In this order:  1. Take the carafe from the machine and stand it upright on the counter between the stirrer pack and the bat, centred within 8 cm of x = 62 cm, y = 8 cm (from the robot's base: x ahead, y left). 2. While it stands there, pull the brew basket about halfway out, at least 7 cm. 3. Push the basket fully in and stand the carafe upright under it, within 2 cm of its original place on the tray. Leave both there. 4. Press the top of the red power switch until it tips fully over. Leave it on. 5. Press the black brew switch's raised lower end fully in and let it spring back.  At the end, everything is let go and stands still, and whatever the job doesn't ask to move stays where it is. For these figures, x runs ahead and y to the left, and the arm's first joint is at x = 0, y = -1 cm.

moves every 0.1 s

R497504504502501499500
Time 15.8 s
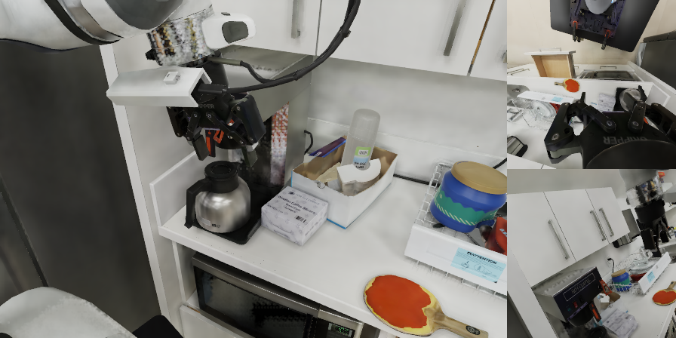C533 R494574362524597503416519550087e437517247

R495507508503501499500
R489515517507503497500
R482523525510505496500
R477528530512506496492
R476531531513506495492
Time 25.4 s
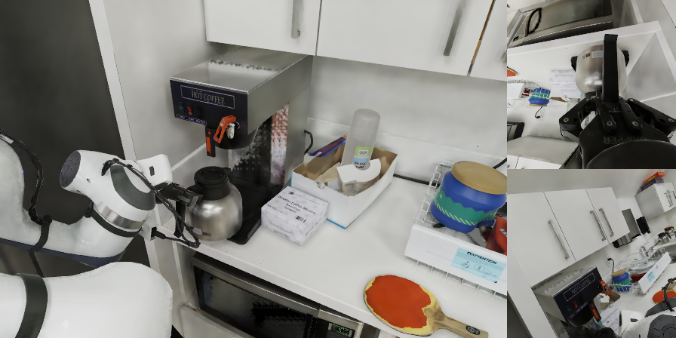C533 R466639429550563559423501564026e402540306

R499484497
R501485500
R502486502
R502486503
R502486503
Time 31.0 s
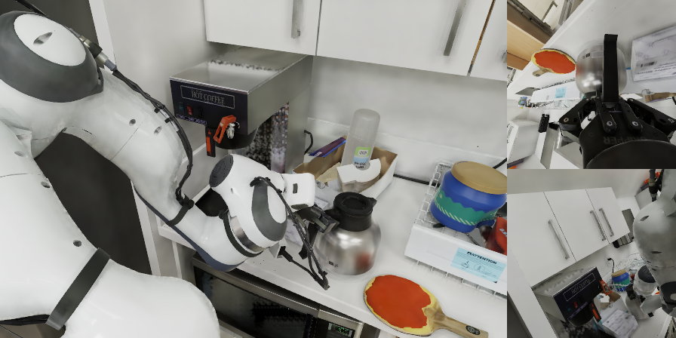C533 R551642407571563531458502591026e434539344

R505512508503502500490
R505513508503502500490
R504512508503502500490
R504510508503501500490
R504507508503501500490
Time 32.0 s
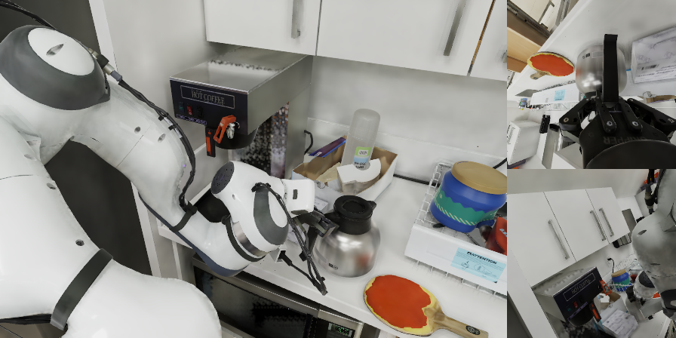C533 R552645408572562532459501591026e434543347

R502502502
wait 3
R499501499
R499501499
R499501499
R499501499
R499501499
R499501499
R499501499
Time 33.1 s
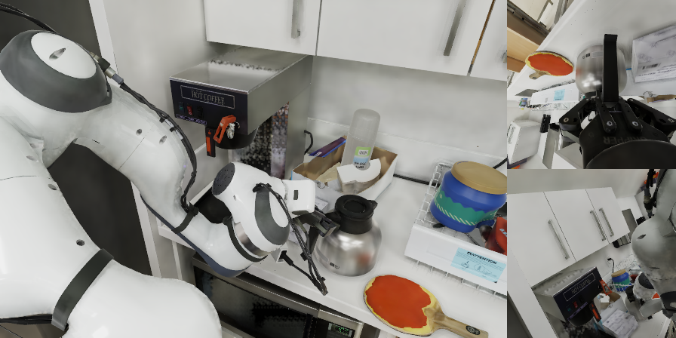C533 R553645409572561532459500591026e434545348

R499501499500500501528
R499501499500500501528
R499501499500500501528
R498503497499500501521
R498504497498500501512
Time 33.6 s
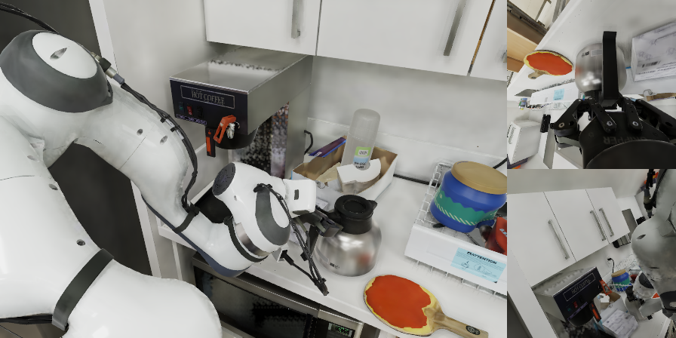C533 R553645409572561533459499591051e434545348

R497503497
R497503497
R497503497
R497504497
R498504497
R498503497
R498502498
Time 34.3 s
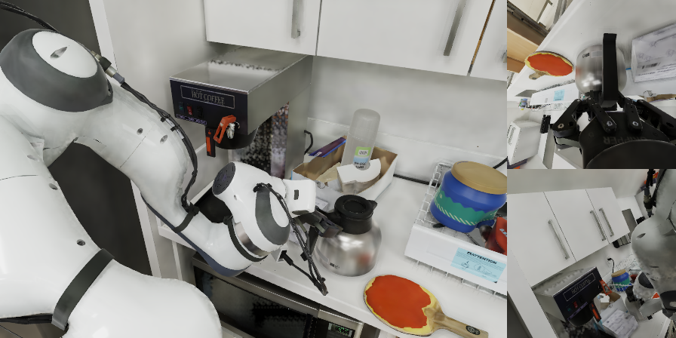C533 R553645409572562532459500591054e434544347

R499501498
R491493495
R483485492
R469472486
R458461481500499499500
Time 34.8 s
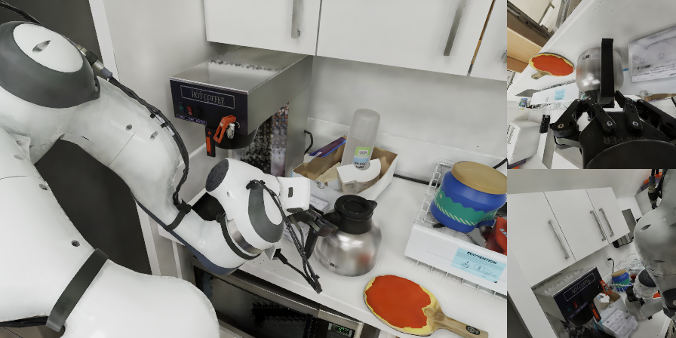C533 R549643408571562532459500591054e432542345

R453460480502496498500
R452463480503494498500
R456468481503493497500
R473475486503495497500
R474475490504494496500
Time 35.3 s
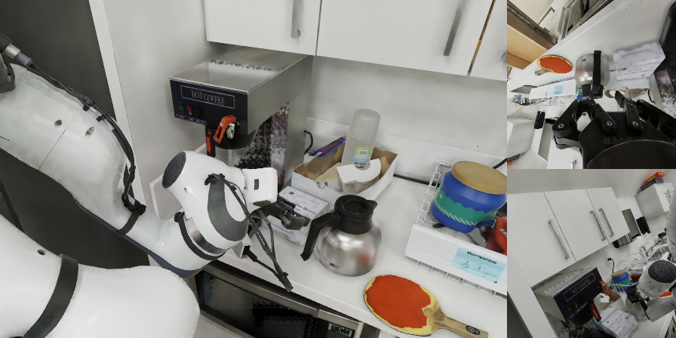C533 R530633402569561538451501587054e418533325

R472473493504492496500
R466469494505490495500
R472472496506492496500
R469472497506492496500
R467470499506491495500
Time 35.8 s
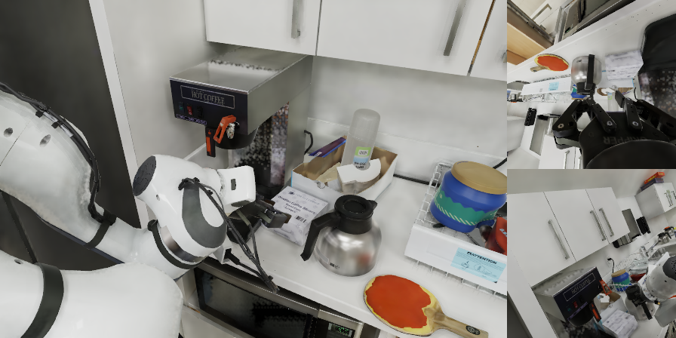C533 R518628400566559546443501582054e412532313

R462467501507490495500
R471470502507492495500
R469470504507492495500
R468468507507491494500
R464465510508489494500
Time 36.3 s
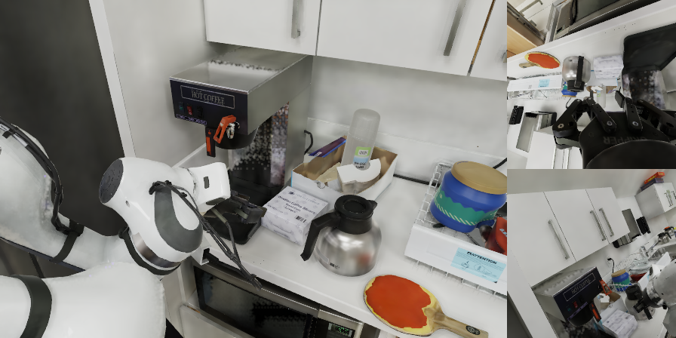C533 R503624400561557555433501574054e407530299

R473468509508492494500
R472468512508491494500
R470467516508491494500
R465465521509489494500
R472468519509491495500
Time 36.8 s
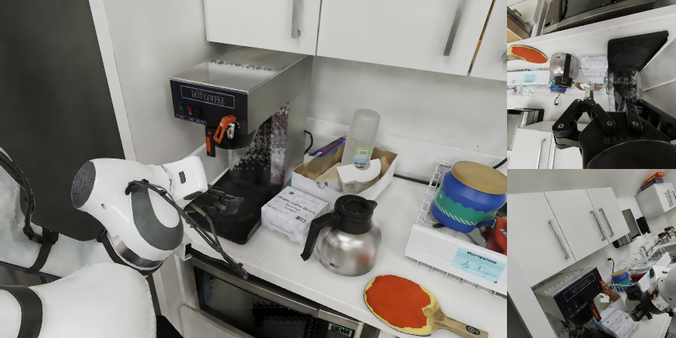C533 R492620403556555562425501566054e405531290

R471469524509491495500
R469469529509491495500
R464468535509490495500
R470472531508492496500
R470474534508491496500
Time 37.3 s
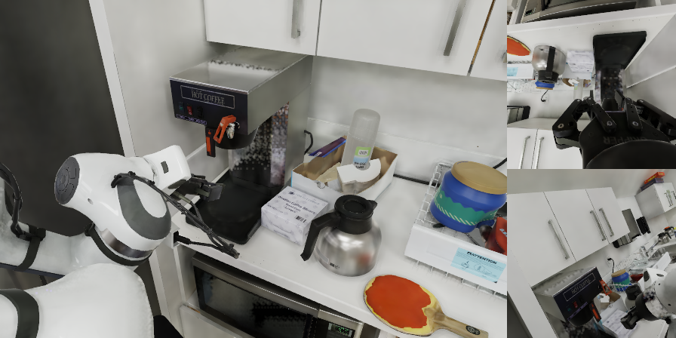C533 R480616411549552570418500557054e405532288

R470476538508491496500
R468477543508490496500
R482480551508492496500
R495483554507494496500
R505486552506496496500
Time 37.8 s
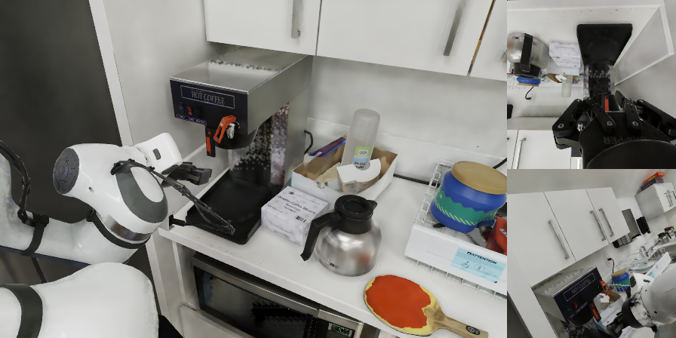C533 R472613421543549576413499550054e404532292

R506487541506497496500
R505488535505497497500
R502490530505497497500
R501490528505497497500
R502491527504497497500
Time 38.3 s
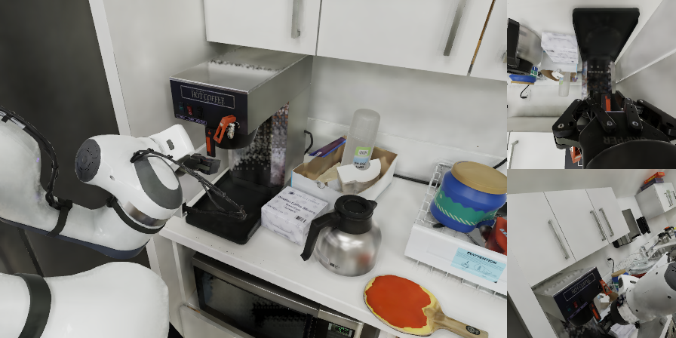C533 R476613432543548577413499549054e406534304

R501490522504498497500
R500490520504498497500
R499490519504498497500
R499491519504498497500
R500491520504498497500
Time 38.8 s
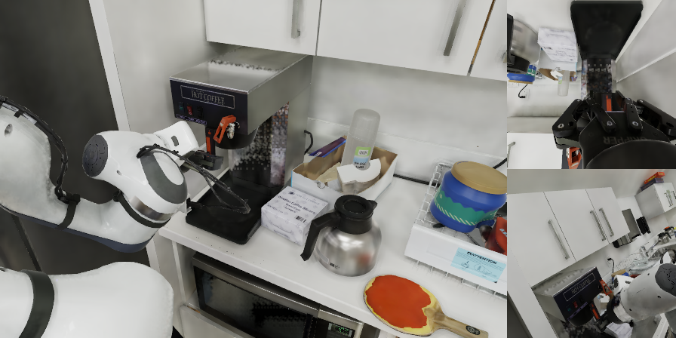C533 R478613435543547577413500549054e407534308

R502491521504498497500
R501491519504498497500
R499492516504497497500
R497492513504497497500
R496492511504497498500
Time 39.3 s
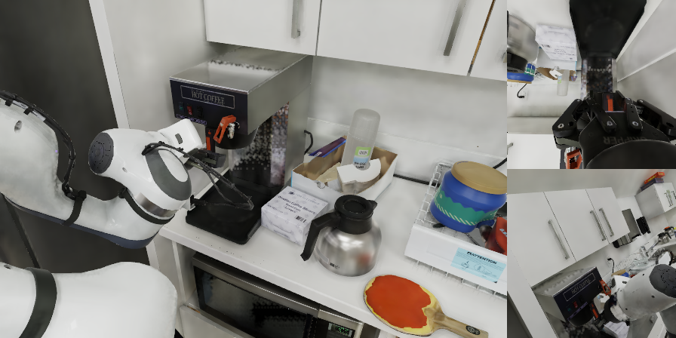C533 R479613437543547577413500549054e408534310

R496492511504498498500
R496492511504498498500
R498493509503498497500
R499495507502499498500
R500497504
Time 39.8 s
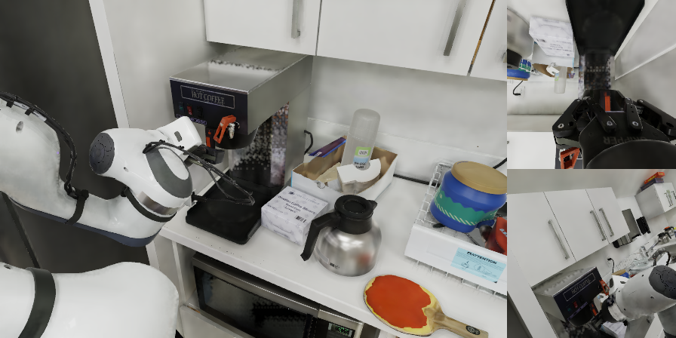C533 R478611440542544579412500547054e407536311

hold
hold
hold
hold
hold
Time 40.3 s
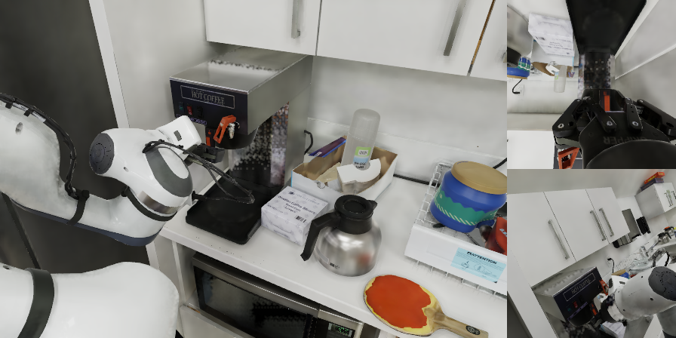C533 R478611440543544579412501547054e407537311

R500500499500501501460
R500500499500500501460
R500500499500500500460
R500500499500500500460
R500500499500500500467
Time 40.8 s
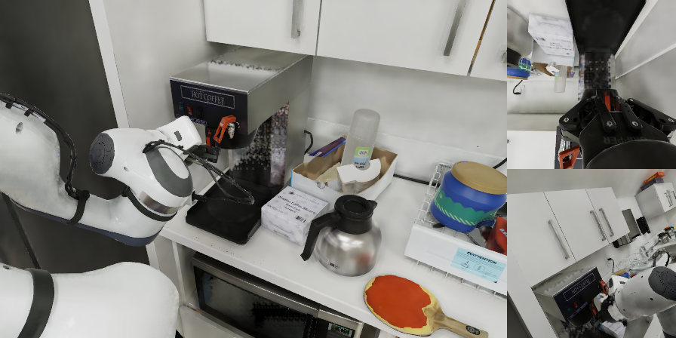C533 R478611440543544579412500548025e407537311

R499500499500500500475
R499500499500500500475
R499500499500500500475
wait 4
R496500492
R492500485
R486500473
R482500464
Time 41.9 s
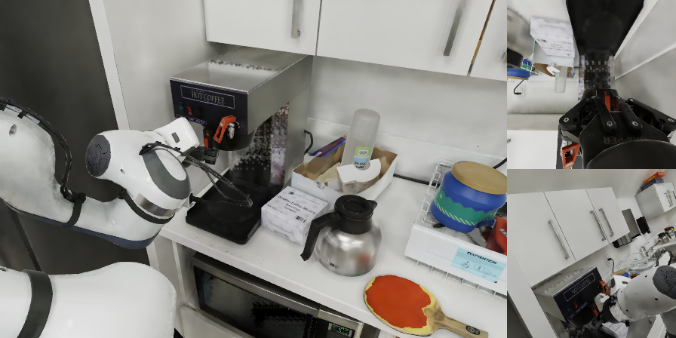C533 R477611438543544579412500547025e406536310

R483500468
R484500469
R486500473
R487500476
R489500479
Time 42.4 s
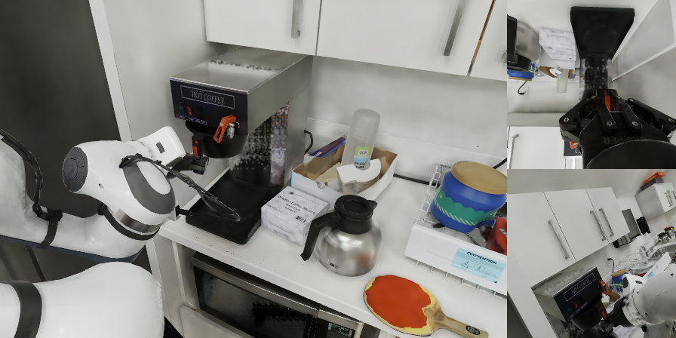C533 R472611428542544579412500547025e402536298

R491500482
R492500485
R493500487
R493501487
R493501487
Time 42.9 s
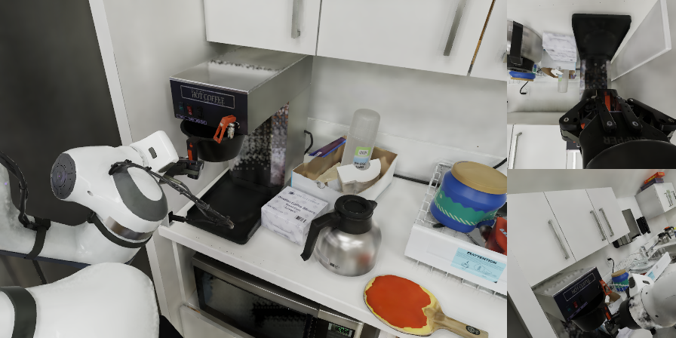C533 R469611424542544579412500547025e401537292

R493501487
R494501489
R495501492
R497501494
R497501496
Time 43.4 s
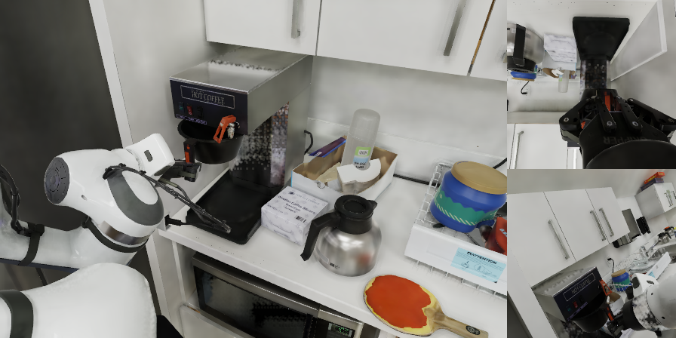C533 R468611422542543580412500547025e401537289

R498501496
R498501496
R498501497
R498501498
R499501499
hold
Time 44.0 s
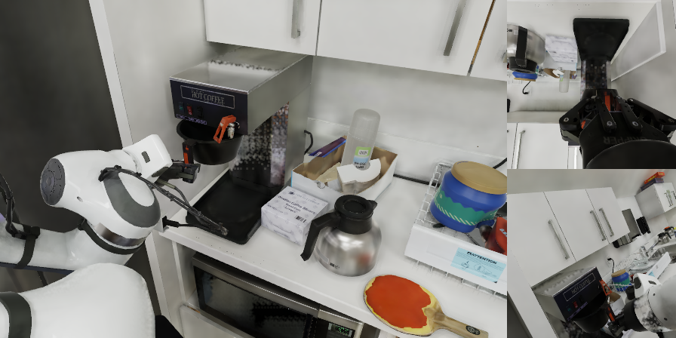C533 R468611421543543579412500548025e400538288

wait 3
R504501509
R508501518
R515501531
R520500540
R520500541
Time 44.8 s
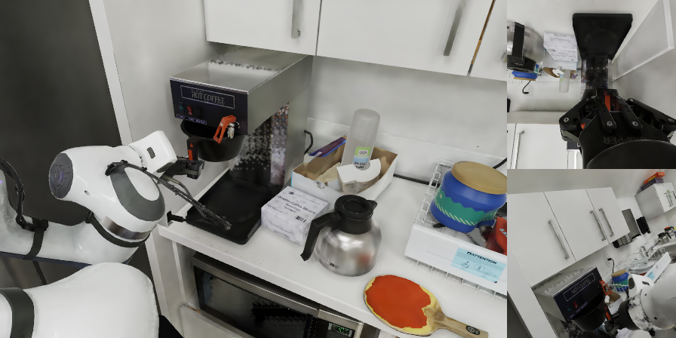C533 R471611426544543579413500549025e401538293

R519500539
R517501534
R514501529
R512501525
R510501521
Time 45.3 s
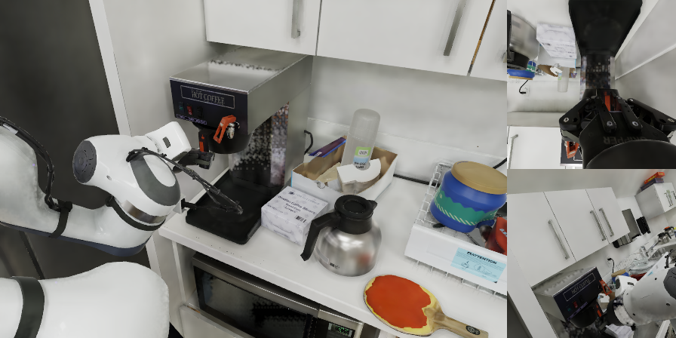C533 R475611434545543578413500549025e403538304

R509501519
R508501517
R508501516
R508501516
R508501517
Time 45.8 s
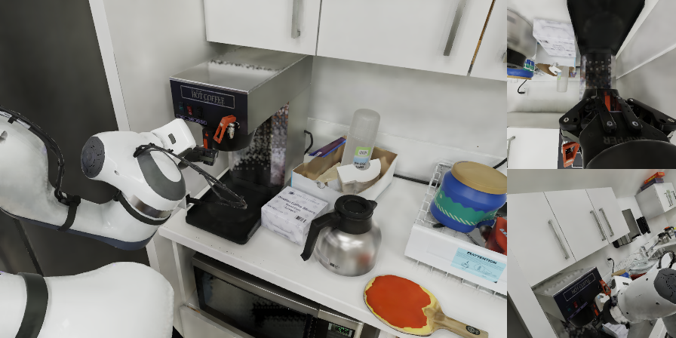C533 R477611438545543578413501550025e404538308

R507501514
R505501512
R504501509
R503501508
R503501508
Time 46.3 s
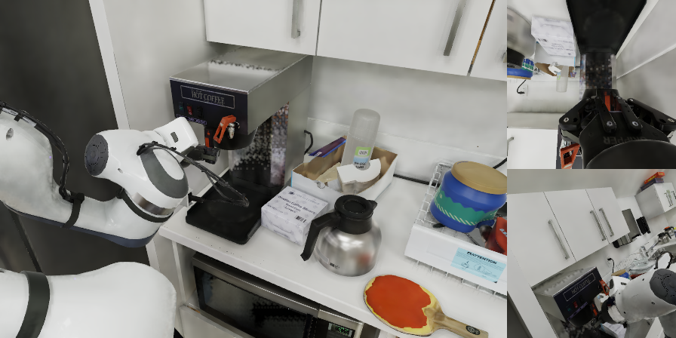C533 R478611439545543578413501550025e405538310

R503501508
R503501507
R502501504
R501501504
R502500504
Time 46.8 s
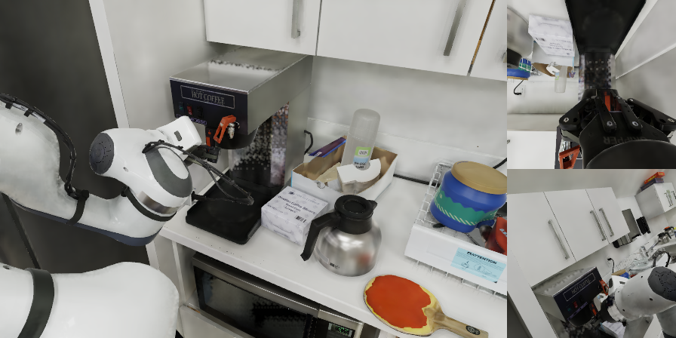C533 R478611440543544579412500548025e407537311

R502500504
R502500504
R502500504
R502500504
R502500504
R502500504
R502500504
R502500504500500500529
R502500504500500500529
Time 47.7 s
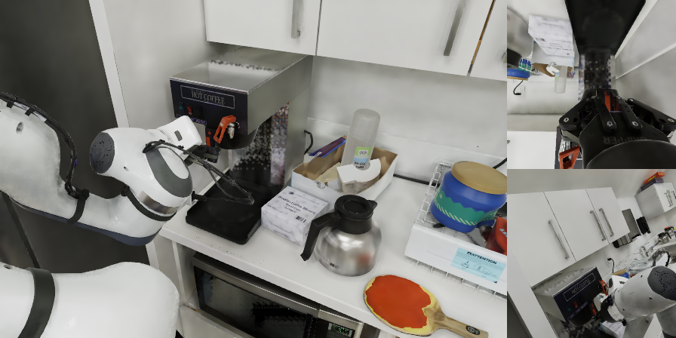C533 R478611441543544579412500548029e407536312

R502500504500500500529
R503500502500500500521
R503499499500500500512
R502500497
R500500497
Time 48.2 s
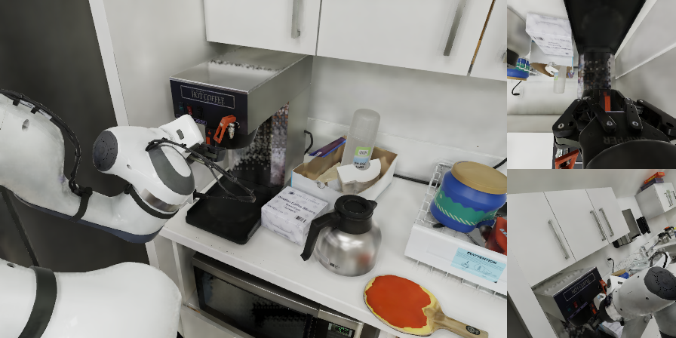C533 R479611442542544579412500547054e408536313

R500500497
R500500497
R501500497
R501500497
R501500497
R500500497
R495499488
R489498478
R484497465
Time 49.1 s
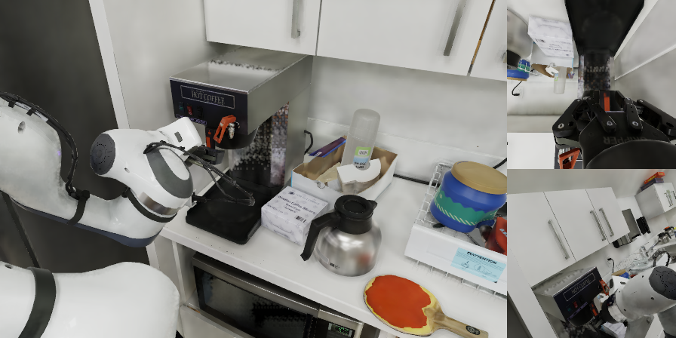C533 R477611439542545579411500546054e407536310

R483496456501502500500
R485495453501503500500
R500497452501507501500
R515498453500510501500
R526498455500512502500
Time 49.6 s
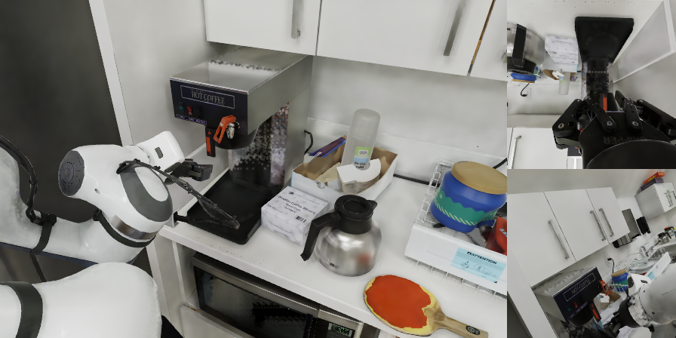C533 R473613423543547577412501548054e403534295

R535498460500514502500
R540499465500515503500
R542500468501515504500
R533499477501513503500
R534501480501513504500
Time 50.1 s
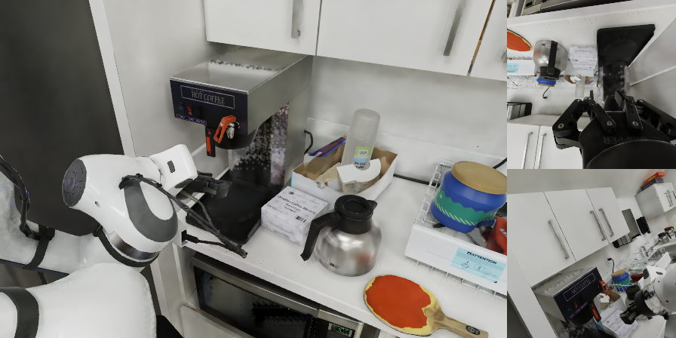C533 R485614411552549570419501559054e404533290

R536503481500514504500
R541504480500515504500
R534502485501513504500
R537505488501513504500
R541507490500514504500
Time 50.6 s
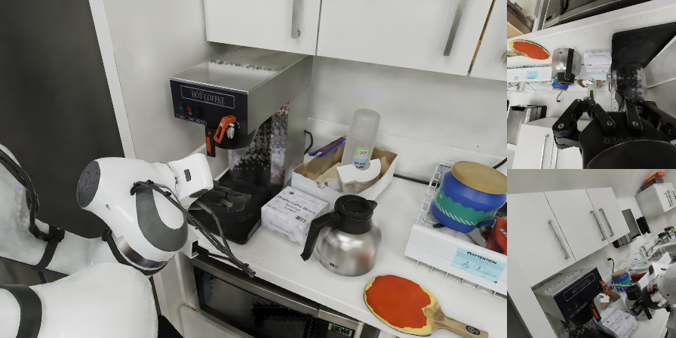C533 R497618403559553561427502569054e405532293

R547510490500516504500
R537509494500513504500
R537512498500513504500
R537514502499514504500
R542517504499515505500
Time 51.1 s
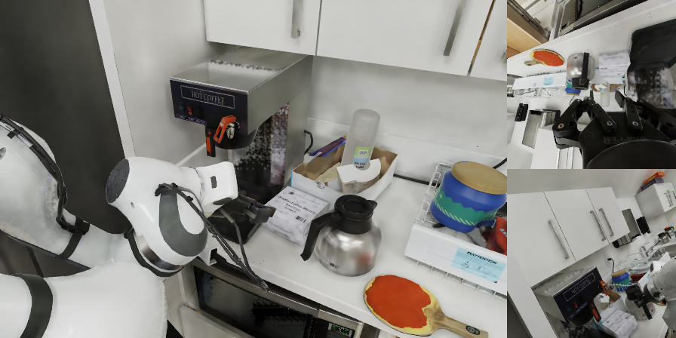C533 R512623398565557551438502578054e409530303

R535513506500513504500
R535514509500513504500
R533514510500512504500
R531515510500512504500
R529514510500511504500
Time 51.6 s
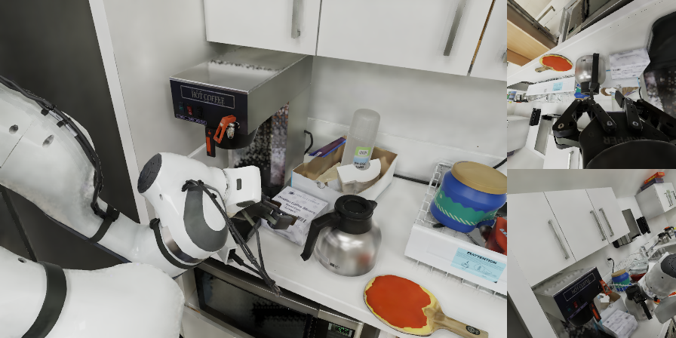C533 R524628398568560541447501585054e414530316

R524512509500510504500
R520510508500509503500
R516508507500508503500
R514507507500507503500
R513507506501507502500
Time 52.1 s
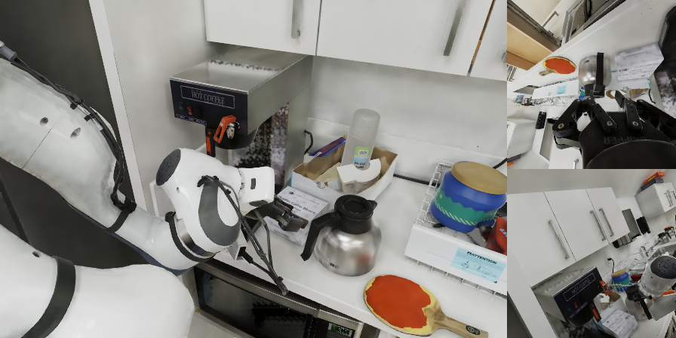C533 R529631399569563536452501588054e418530322

R512507506501507502500
R512507505501507502500
R512506505500507502500
R510505505500506501500
R508503505501505501500
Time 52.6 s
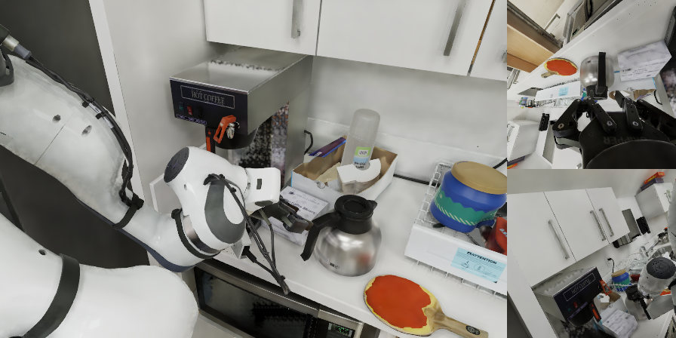C533 R532633399569564533456501590054e420531325

R506503505501504501500
R505502504501504501500
R504502504501504501500
R504502504501504501500
R504502503501503500500
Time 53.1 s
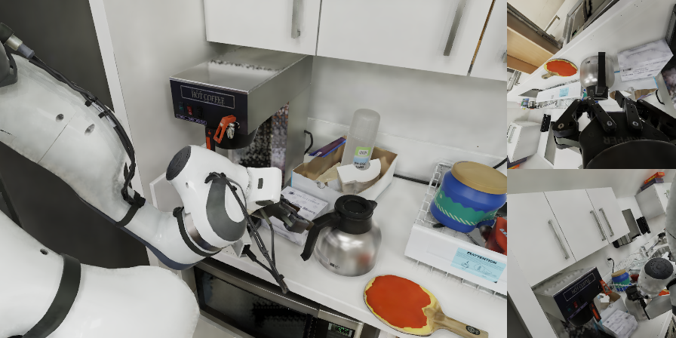C533 R533633400569565532458500591054e421531325

R503501502
R503500501
hold
hold
hold
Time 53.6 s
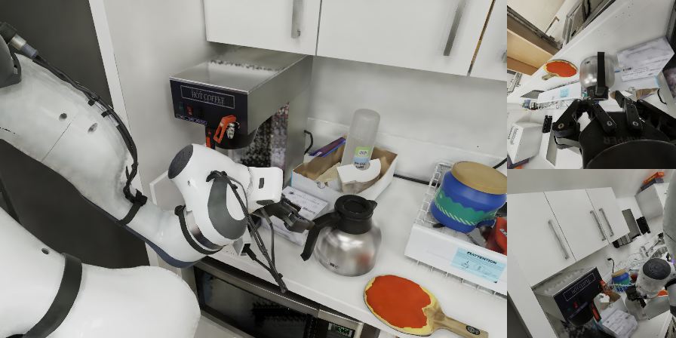C533 R534634400569565532459499591054e421531326

hold
hold
hold
hold
hold
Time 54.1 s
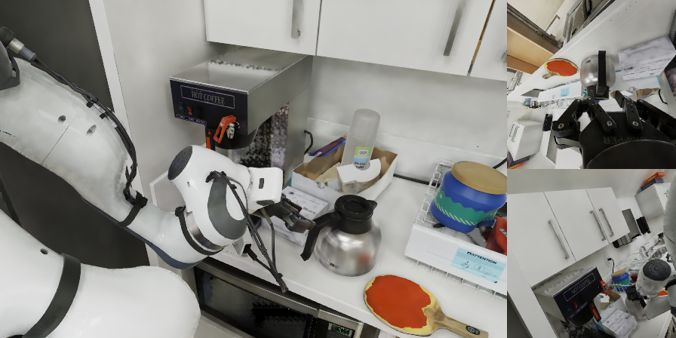C533 R534634400570564531459500591054e421532327

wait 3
R505504503
R512508506
R524515512501500499500
R535519517
R541521519502500497500
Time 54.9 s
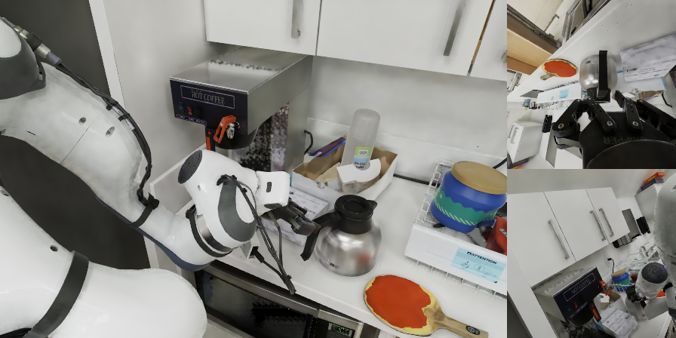C533 R539638402570564531460500591054e424535333

R542521521502500497500
R535517519502500497500
R527514517501499497500
R520510515
R516509514
